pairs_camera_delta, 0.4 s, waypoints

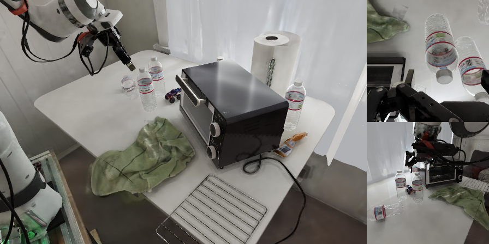R -201 -220 926, 43 61 66, -35 -57 75, 87. Camera 608, -7 -78 -62

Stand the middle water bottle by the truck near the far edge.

position x=+40 y=+51 z=+58 rotation rx=+0.5 ry=+1.4 rz=-0.3 grip=+1
